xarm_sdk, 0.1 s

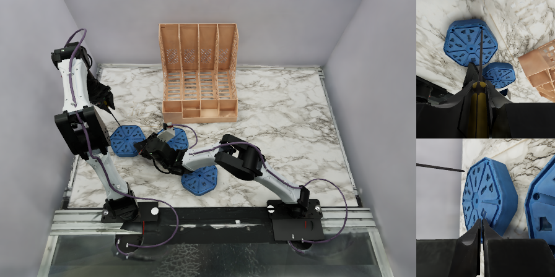R 263 297 44, 72 61 -33, 5 -52 -85, 0. L 344 385 187, 7 -3 -100, 84 -54 8, 17. Camera -217 57 967, 48 -4 -88, -3 -100 3
right.set_servo_cartesian([263.1, 297.2, 44.1, -110.9, -23.9, -40.9])
right.set_gripper_position(0)
left.set_servo_cartesian([343.9, 384.9, 187.4, 175.7, -1.0, 57.2])
left.set_gripper_position(166)

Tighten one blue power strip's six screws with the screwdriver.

right.set_servo_cartesian([262.3, 295.3, 38.2, -112.6, -24.7, -40.1])
left.set_servo_cartesian([344.2, 385.9, 188.3, 175.7, -1.0, 60.4])
left.set_gripper_position(4)
